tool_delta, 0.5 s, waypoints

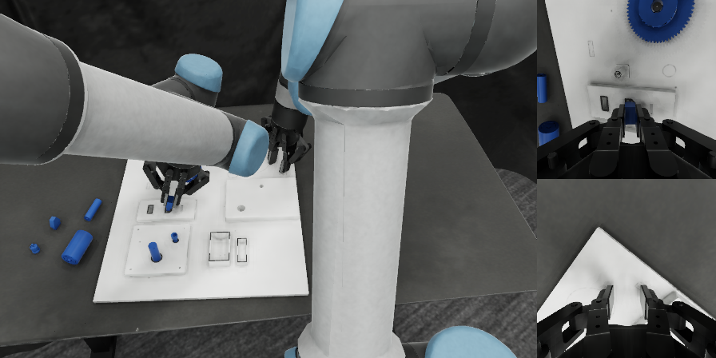R 25 700 699, -17 97 -14, 67 1 -74, 30. L -195 679 575, -30 95 -13, 95 30 2, 11. Camera 726, 0 74 68, 100 0 0

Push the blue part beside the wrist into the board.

R500500500500500500501 L499498503485505500489
